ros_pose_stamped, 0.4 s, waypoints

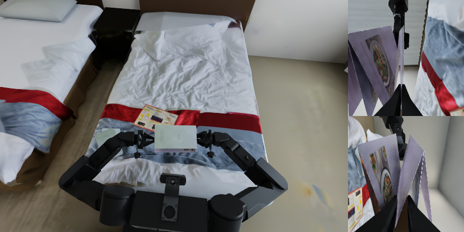R 383 -86 259, -9 99 9, 0 -9 100, 13. L 356 121 248, 12 -99 -9, -2 8 -100, 1. Camera -101 -2 1152, 57 3 -82, 9 -100 3
right_pose: {position: {x: 0.3828, y: -0.0859, z: 0.2593}, orientation: {x: 0.034, y: -0.674, z: -0.737, w: 0.032}}
right_gripper: {position: 0.0134}
left_pose: {position: {x: 0.3559, y: 0.1210, z: 0.2479}, orientation: {x: -0.049, y: 0.735, z: -0.675, w: 0.039}}
left_gripper: {position: 0.0009}

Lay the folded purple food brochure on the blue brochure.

right_pose: {position: {x: 0.3844, y: -0.1076, z: 0.2576}, orientation: {x: 0.035, y: -0.676, z: -0.735, w: 0.033}}
right_gripper: {position: 0.0140}
left_pose: {position: {x: 0.3584, y: 0.1225, z: 0.2489}, orientation: {x: -0.052, y: 0.735, z: -0.675, w: 0.043}}
left_gripper: {position: 0.0000}
